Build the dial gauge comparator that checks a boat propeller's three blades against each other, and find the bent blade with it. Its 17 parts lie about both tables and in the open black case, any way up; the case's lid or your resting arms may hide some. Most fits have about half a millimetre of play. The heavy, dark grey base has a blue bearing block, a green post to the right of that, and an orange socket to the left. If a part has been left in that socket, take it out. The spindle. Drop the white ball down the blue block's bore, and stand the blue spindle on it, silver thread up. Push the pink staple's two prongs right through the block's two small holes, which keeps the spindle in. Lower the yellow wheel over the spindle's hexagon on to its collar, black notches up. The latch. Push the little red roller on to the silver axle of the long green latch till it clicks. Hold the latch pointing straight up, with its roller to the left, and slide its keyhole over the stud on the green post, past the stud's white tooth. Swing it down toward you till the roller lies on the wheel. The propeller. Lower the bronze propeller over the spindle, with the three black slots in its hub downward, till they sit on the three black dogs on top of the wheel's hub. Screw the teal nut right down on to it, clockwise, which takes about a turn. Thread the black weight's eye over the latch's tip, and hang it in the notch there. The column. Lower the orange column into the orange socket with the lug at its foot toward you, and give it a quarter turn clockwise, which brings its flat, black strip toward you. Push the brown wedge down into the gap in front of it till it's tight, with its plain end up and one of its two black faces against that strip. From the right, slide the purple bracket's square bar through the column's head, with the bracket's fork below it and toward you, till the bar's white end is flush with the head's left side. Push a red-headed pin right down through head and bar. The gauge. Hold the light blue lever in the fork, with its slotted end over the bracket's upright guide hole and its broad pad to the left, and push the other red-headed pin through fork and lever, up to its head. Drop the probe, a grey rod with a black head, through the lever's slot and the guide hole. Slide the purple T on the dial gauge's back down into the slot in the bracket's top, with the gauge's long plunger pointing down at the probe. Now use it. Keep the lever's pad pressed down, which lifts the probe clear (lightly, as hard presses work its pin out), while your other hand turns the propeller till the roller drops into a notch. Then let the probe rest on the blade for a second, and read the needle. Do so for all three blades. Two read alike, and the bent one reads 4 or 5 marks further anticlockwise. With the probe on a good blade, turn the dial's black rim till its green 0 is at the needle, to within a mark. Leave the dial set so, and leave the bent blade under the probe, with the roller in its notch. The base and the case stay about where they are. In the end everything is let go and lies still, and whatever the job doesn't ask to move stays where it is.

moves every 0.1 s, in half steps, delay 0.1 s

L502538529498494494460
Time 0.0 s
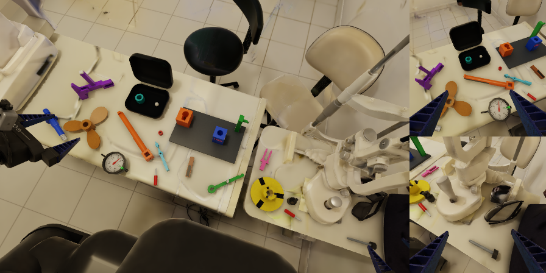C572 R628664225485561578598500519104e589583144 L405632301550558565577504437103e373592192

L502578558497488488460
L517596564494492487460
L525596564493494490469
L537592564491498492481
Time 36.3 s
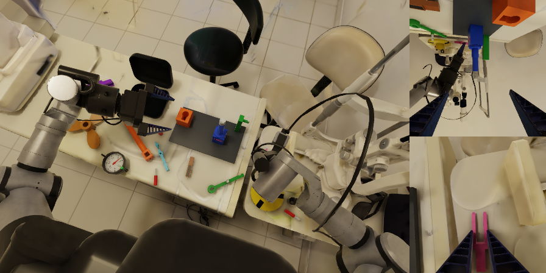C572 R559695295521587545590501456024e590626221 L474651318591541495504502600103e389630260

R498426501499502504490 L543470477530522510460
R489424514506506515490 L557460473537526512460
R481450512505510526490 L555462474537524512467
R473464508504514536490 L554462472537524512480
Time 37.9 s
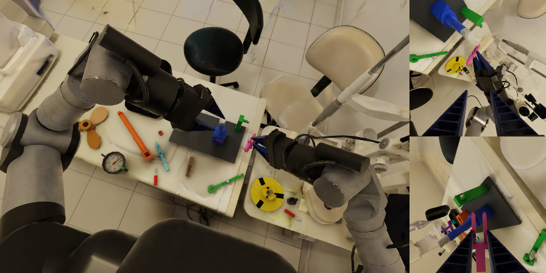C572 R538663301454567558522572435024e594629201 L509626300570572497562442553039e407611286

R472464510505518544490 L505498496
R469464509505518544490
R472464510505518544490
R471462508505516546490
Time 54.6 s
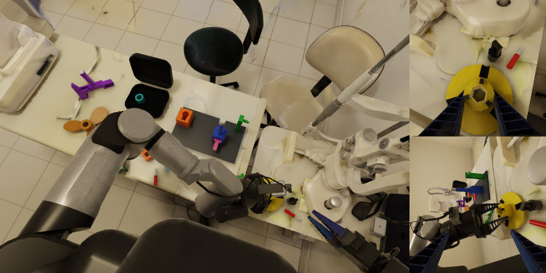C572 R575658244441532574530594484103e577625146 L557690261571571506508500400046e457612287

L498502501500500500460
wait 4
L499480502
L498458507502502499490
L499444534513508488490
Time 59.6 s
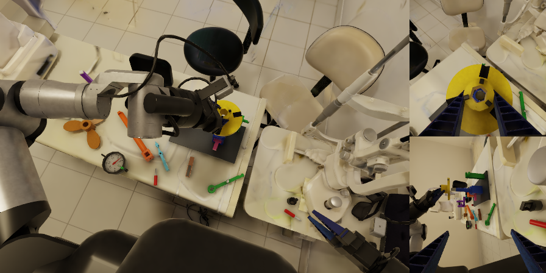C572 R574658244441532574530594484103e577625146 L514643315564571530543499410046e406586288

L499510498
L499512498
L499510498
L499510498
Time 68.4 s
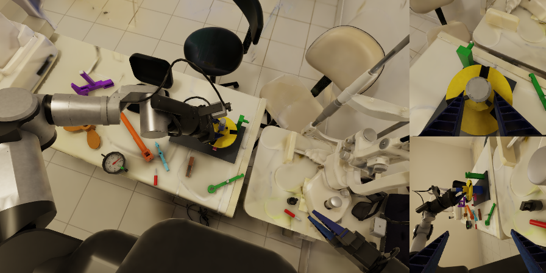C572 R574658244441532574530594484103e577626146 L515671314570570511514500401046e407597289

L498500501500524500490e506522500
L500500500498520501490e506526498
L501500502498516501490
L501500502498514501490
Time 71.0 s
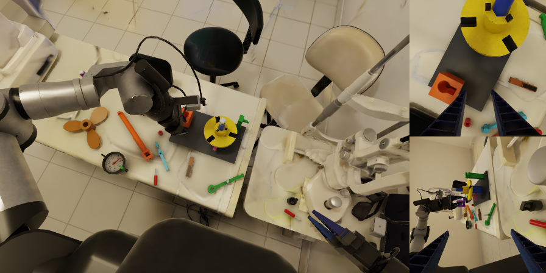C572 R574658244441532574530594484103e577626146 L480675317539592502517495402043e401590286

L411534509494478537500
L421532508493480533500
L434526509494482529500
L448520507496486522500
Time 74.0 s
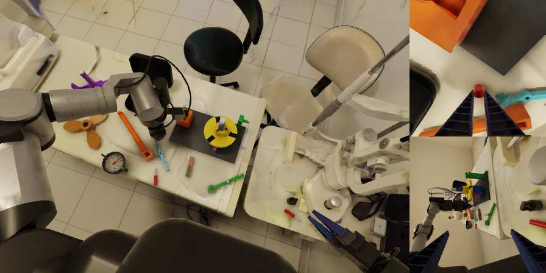C572 R574658244441532574530594484103e577626146 L453694318499600499530499405018e407597289

L559412466502510499490
L579426448501516498490
L585436442501518498490e537494514
L592448436501518498490e549506517
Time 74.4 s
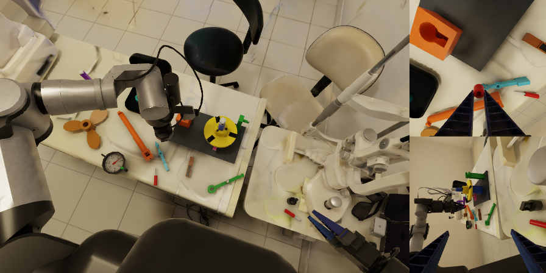C572 R574658244441532574530594484103e577626146 L465678310499600499523500403018e410590290

L594454437501516498490
L594464435502518499490
L596470435502518499490
L595480433502520499490
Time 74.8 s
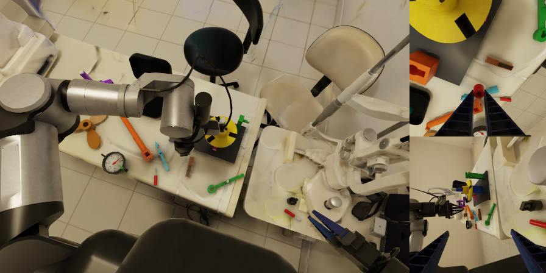C572 R574658244441532574530594484103e577626146 L483670297500600500512500401018e423591293

L595486433501518498490
L593498433501518498490e597518497
L594506435502518499490e601522489
L588520437502516499490
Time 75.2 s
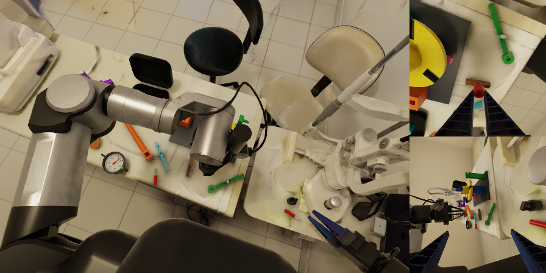C572 R574658244441532574530594484103e577626146 L503669282501600500499500400018e442593294

L582530445502514499490
L561540457502510499490
L544542473502506499490
L521540488
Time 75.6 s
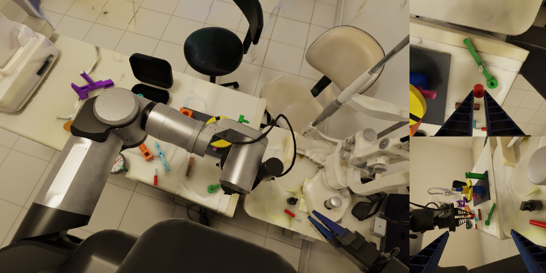C572 R574658244441532574530594484103e577626146 L517676272501600501490501401018e458598290

L509538495
L502532499
L499528498
L500516500
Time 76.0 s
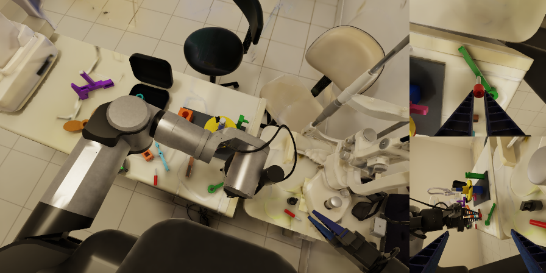C572 R574658244441532574530594484103e577626146 L519684271501600501489501401018e461602288

L500506500
hold
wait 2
L502498499504502505490
L502498499508500512490
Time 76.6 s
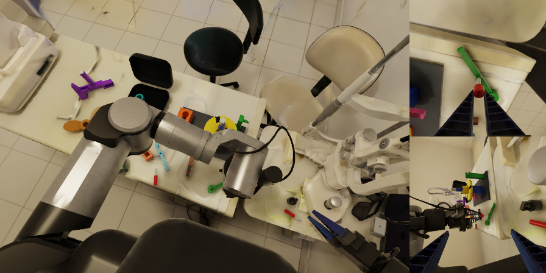C572 R574658244441532574530594484103e577626146 L519685271500600501489501401018e461603288

L502496501507500508490
L501496504
L499500504
L499504502
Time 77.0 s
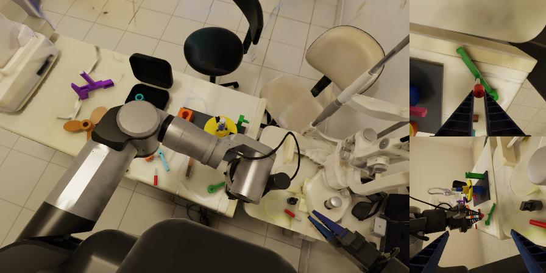C572 R574658244441532574530594484103e577626146 L519685270496600504489504401018e465602286

L499506502
L501506502
L501506502
L500504500
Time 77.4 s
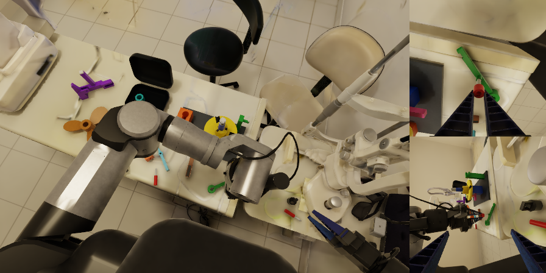C572 R574658244441532574530594484103e577626146 L519686271496600504489504401018e465603286

L500506500
L500506500
L500508500
L500506500
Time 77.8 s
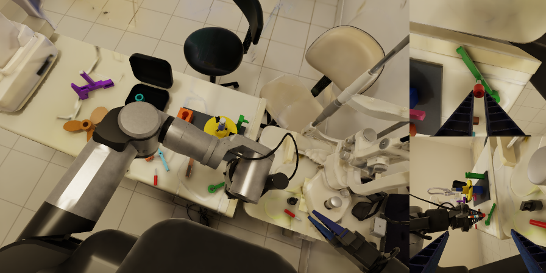C572 R574658244441532574530594484103e577626146 L519687271496600505489504401018e465603286

L500506500
L500506500
L500506500
L500506500
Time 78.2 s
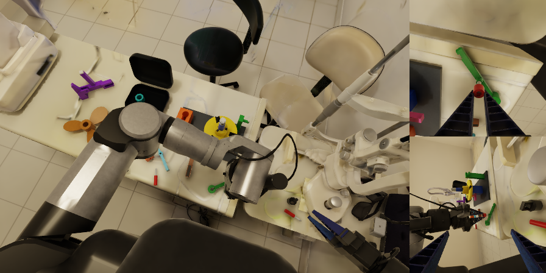C572 R574658244441532574530594484103e577626146 L519689271496600504489504401018e465604286

L500508500
L500508500e504494499
L501508502e504492499
L499502504
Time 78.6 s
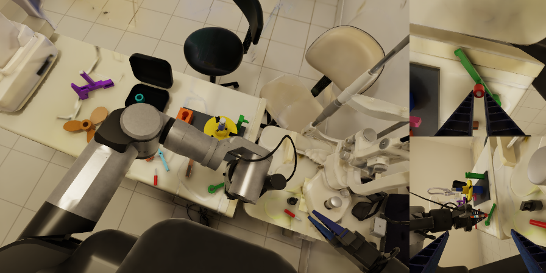C572 R574658244441532574530594484103e577626146 L519690270496600504489504401018e465604285

L501502502
L500504500
L500506500
L499508502
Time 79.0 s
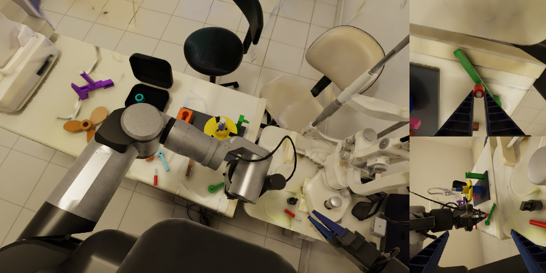C572 R574658244441532574530594484103e577626146 L519691271496600504489504401018e465604285

L499508502
L500506500
hold
L500500500
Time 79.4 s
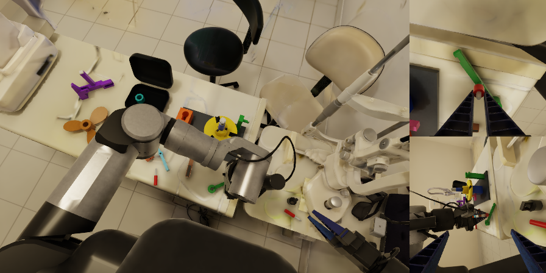C572 R574658244441532574530594484103e577626146 L519692271496600504489504401018e465604285

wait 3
L500500500500500500514
L500500500500500500513
L500500500500500500511
hold
hold
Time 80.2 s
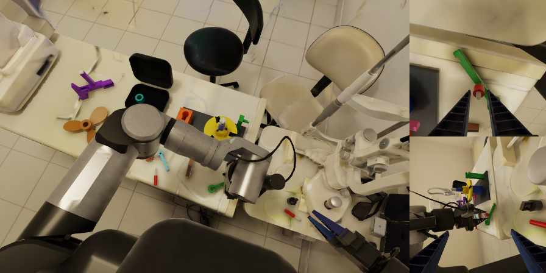C572 R574658244441532574530594484103e577626146 L519692271496600504489504401029e465604285

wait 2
L501464498
L503428497500498500500
L504440501501492498500
L501476502501490498500
L491500498499476498500
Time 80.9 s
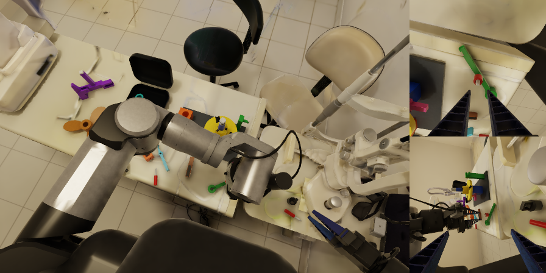C572 R574658244441532574530594484103e577626146 L520683270496600504492504400029e465600286

L489506497499460498500
L486508496499458496500
L488508495499460496500
L491506496499468496500
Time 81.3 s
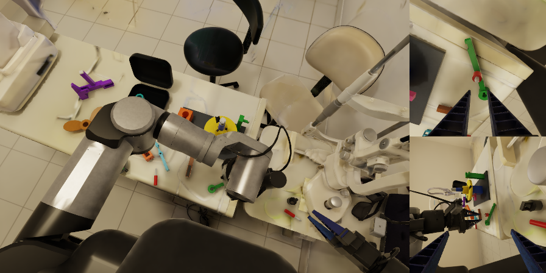C572 R574658244441532574530594484103e577626146 L517684269497600503519504402029e462601287

L493506498499474498500
L496504499499478498506
L496504499499482498506
L498500501499490498500
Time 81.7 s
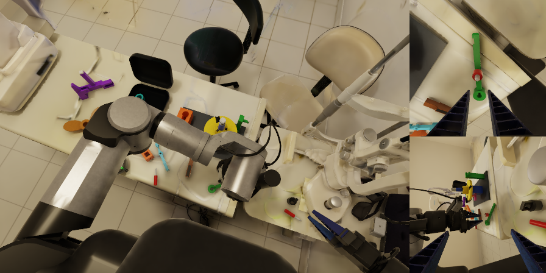C572 R574658244441532574530594484103e577626146 L516686269498600502537503407033e460603288

hold
hold
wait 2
L499524502498500499500
L499548502495500497500
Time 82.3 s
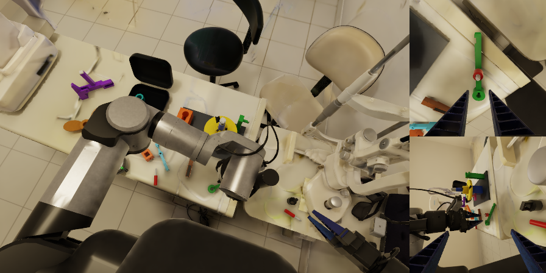C572 R574658244441532574530594484103e577626146 L516686269499600502539502408035e459603288

L494552502
L498540501
L499530498
L498528501
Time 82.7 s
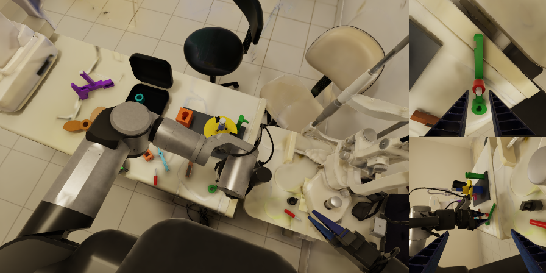C572 R574658244441532574530594484103e577626146 L516695269500600500540500408035e458608288

L500516500500502500466
L499506498498500501466
L499500498500500500479
L499500498500500500489
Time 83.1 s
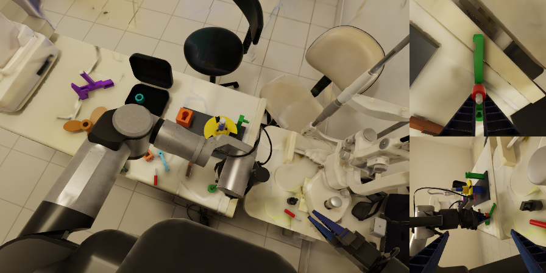C572 R574658244441532574530594484103e577626146 L516697269500600500540500408012e458609287

L500500500500502500489
L500502500500500500489
hold
hold
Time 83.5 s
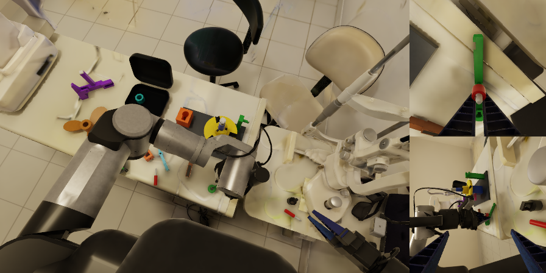C572 R574658244441532574530594484103e577626146 L516697269500600500540500408012e458609287

hold
hold
R474476476498496499460 L500464500500502500490
R447452453497494497460 L501428502
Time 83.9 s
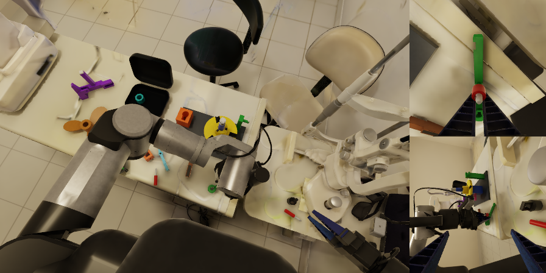C572 R574657244441532574530594483096e576625145 L515697269500600499539499408012e458609287

R425444457496490495460 L512424513503512489490
R417448472496486495461 L515444516503520480490
R419460509498484492473 L514452521503528476490
R425476536499486490488 L520450525502532472490
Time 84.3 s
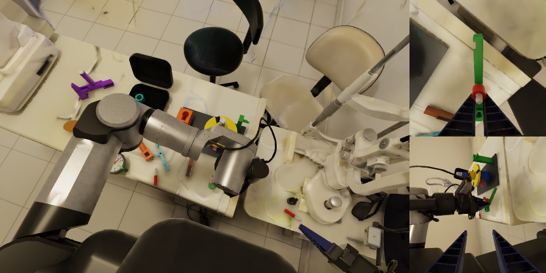C572 R559647238437536569534592483039e573619139 L517685271508600500529497404012e453603290

R435494565503486489500 L522450525502532470490e437496514
R445508583504488491500 L519452524504532470490e434502511
R462516586504490493500 L516456520502532470490
R475520578503492495500 L516458520502530472490
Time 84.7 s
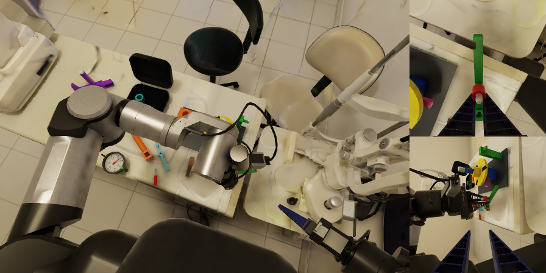C572 R548647252434540564542590487032e581620146 L521675276529596497504496400012e441601293

R489522564 L513464517502522479490
R494520550501496498500 L510470514501518483490
R499516538 L510476512500514485490
R499512532 L507478510500512487490
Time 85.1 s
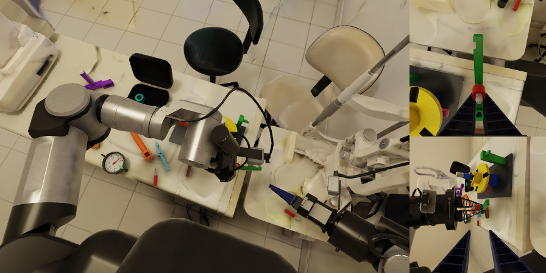C572 R545651264433541562545589490032e589623157 L523669279542591492487498401012e433601294

R500512527 L504486507500508492490
R501512525501498498500 L501494504
R502506514
R501502504 L502496501
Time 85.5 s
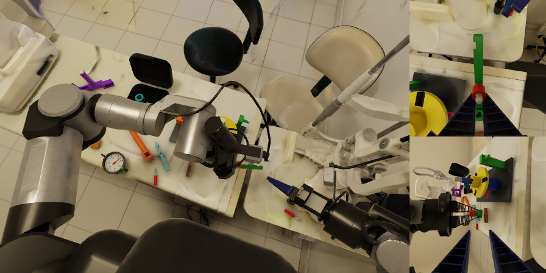C572 R545653269433541562545589491032e591625163 L524667280545589490482498402012e430601294

L501496502
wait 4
R482512516
R462522534
R456520536
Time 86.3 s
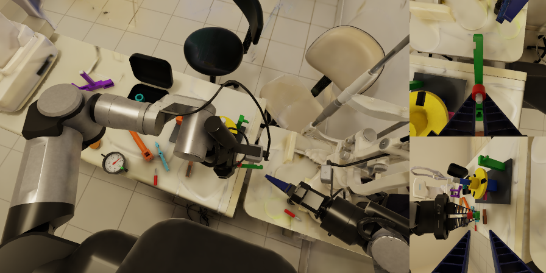C572 R543655271434542562546588490032e591626165 L524667280545589490483498402012e430601294

R461516530
R471514523499502502500
R478510519
R481508514
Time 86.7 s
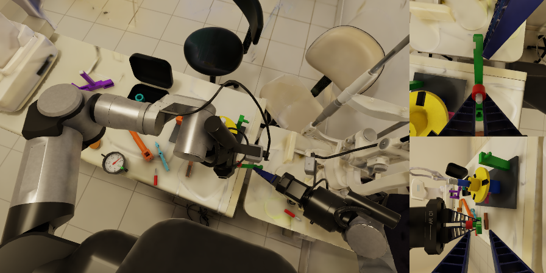C572 R537659277434541562546588490032e591629171 L524667280545589490482498402012e430601294

R484508515
R490504509500500500468
R497500503500500500468
R498498501500500500482
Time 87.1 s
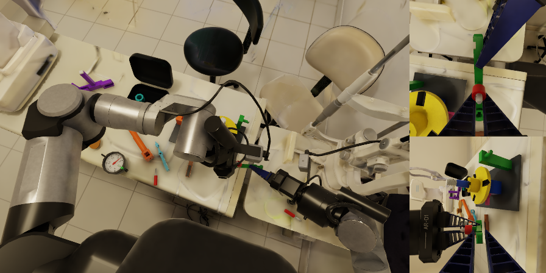C572 R534660279434541562545588490014e591631173 L524667280545589490482498402012e430601294

R500500500500500500492
R500500500500498500492
R500500500500498500492
hold
